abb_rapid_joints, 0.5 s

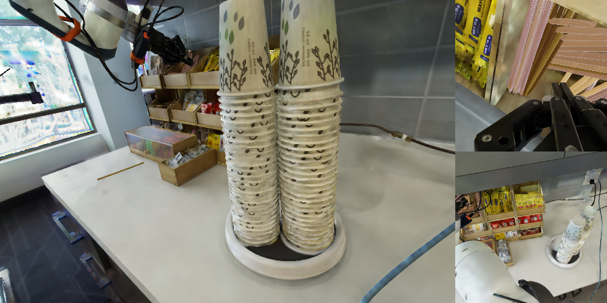R joints 3 20 24 -87 -66 127 42, 772 185 347, 73 -37 -57, 1 84 -54, 5. Camera 201 -502 341, 67 64 -38, 65 -75 -11
MoveAbsJ [2.8,19.8,23.9,-87.2,-66.2,127.3,41.9], vmax, fine, tool0;
g_MoveTo 5.0;

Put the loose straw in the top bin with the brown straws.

MoveAbsJ [3.6,22.5,24.0,-83.7,-63.9,125.0,41.0], vmax, fine, tool0;
g_MoveTo 17.6;
